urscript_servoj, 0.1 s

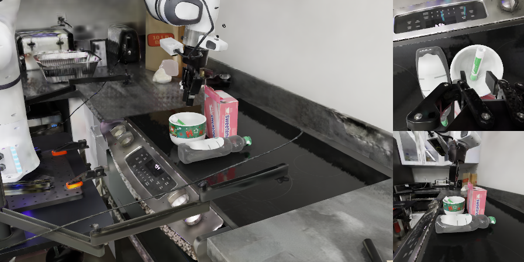R joints -3 15 3 -122 1 128 8, 523 0 160, -17 2 -98, 18 98 -1, 39. Camera -15 -1120 584, 42 82 -39, 89 -45 0
servoj([-0.0539, 0.2589, 0.0464, -2.1325, 0.0186, 2.2278, 0.1460])
rq_move(142)

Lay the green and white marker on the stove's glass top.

servoj([-0.0503, 0.2668, 0.0480, -2.1185, 0.0306, 2.2282, 0.1543])
rq_move(141)
